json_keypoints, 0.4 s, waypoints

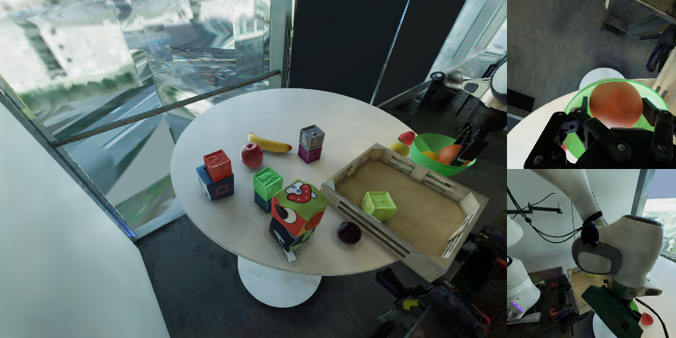R 371 -248 70, 0 0 -100, -38 92 0, 78. Camera 316 489 505, 59 -39 -71, -57 -82 -2
{"arm": {"points": [371.4, -247.4, 190.1, 390.0, -292.7, 70.1, 352.5, -202.4, 70.1]}}

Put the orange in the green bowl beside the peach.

{"arm": {"points": [371.0, -247.2, 260.1, 389.5, -292.9, 140.1, 351.8, -201.9, 140.1]}}
